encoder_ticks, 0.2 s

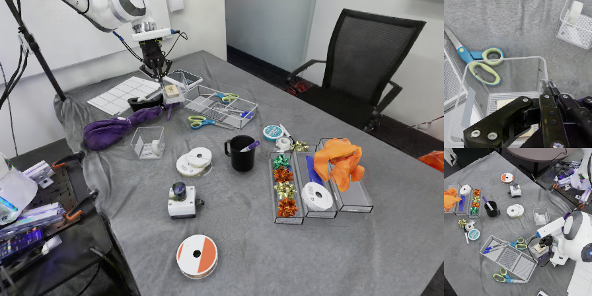R joints 26 32 -3 -99 -26 109 -40, 568 137 169, -12 -53 -84, -97 24 -1, 3. Camera 269 -715 621, 40 62 -68, 81 -58 -5
2345,2413,2019,923,1748,3285,1593,3

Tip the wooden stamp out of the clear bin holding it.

2280,2383,2055,903,1798,3389,1461,0
